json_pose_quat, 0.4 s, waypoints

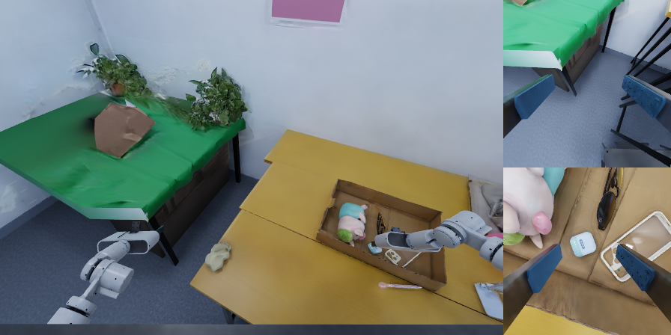R 478 -526 75, 39 -4 -92, -13 -99 -1, 73. L 524 419 119, 75 2 -66, 3 -100 0, 94. Base. Camera 60 0 896, 73 0 -69, 0 -100 0
{"right": {"position": [0.478, -0.526, 0.075], "rotation": [0.009, 0.977, -0.063, 0.203], "gripper": 0.073}, "left": {"position": [0.524, 0.419, 0.119], "rotation": [0.004, -0.911, -0.014, -0.412], "gripper": 0.094}, "base": [0.000, 0.000, 0.000]}

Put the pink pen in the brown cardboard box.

{"right": {"position": [0.458, -0.531, 0.105], "rotation": [0.052, 0.945, -0.254, 0.198], "gripper": 0.071}, "left": {"position": [0.525, 0.419, 0.119], "rotation": [0.005, -0.911, -0.015, -0.412]}, "base": [0.000, 0.000, 0.001]}
